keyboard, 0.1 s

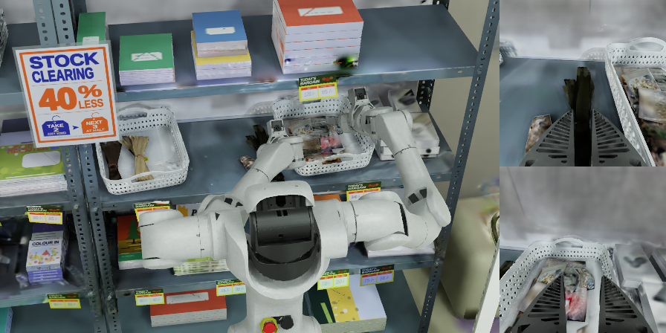R 283 1345 1926, -21 53 82, 97 0 25, 67. L 53 1431 1859, -18 61 77, 97 0 22, 29. Base. Camera 1451, 0 62 78, 100 0 0

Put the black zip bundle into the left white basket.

L> f1 x23
